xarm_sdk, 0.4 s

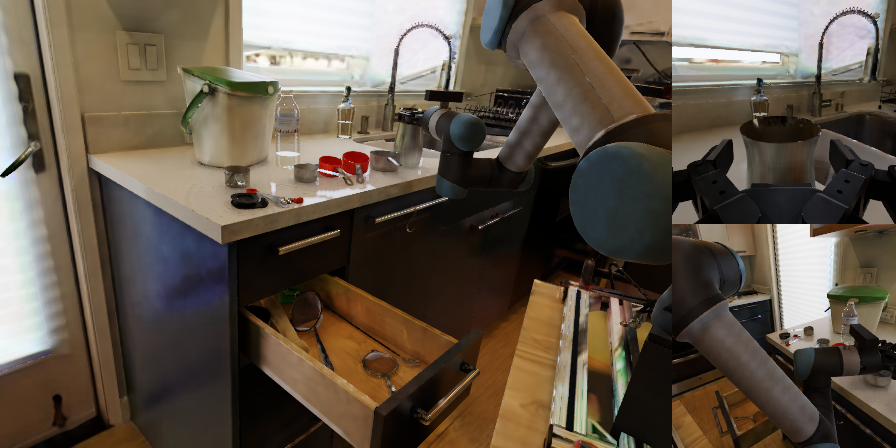R 747 -418 147, 85 -53 0, -53 -85 0, 85. Camera 43 643 280, 64 -69 -35, -71 -70 7
arm.set_servo_cartesian([747.1, -418.3, 147.3, 134.4, -89.7, 13.7])
arm.set_gripper_position(847)

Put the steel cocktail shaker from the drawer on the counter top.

arm.set_servo_cartesian([729.4, -410.6, 163.3, 73.8, -89.8, 74.1])
arm.set_gripper_position(848)
